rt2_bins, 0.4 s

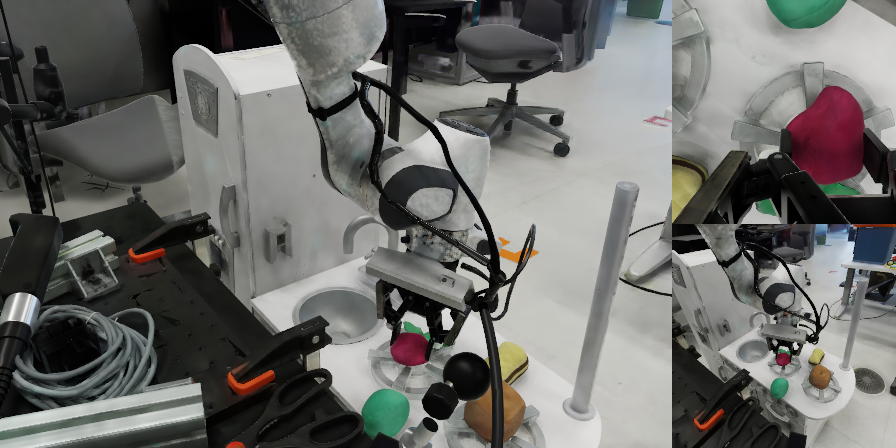R 608 21 58, -15 3 -99, -48 87 9, 52. Camera 125 -512 663, 48 73 -49, 84 -54 0

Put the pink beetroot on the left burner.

0 128 128 128 128 128 128 220
